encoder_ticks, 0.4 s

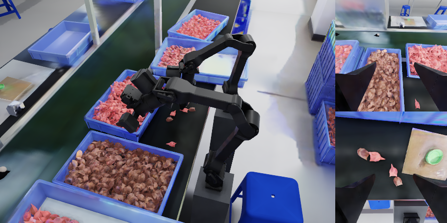R joints 19 82 49 -52 1 19, 226 -155 54, 8 1 -100, 0 -100 -1, 86. L joints 0 70 74 -44 0 -1, 355 232 284, 76 0 -65, 1 -100 1, 86. Camera -9 869 968, 22 -70 -68, -96 -29 -1
2263,2981,2605,1452,2059,2262,86,2052,2850,2892,1548,2049,2040,86

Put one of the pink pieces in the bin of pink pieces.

2270,2983,2596,1452,2061,2267,86,2052,2850,2892,1548,2049,2040,86
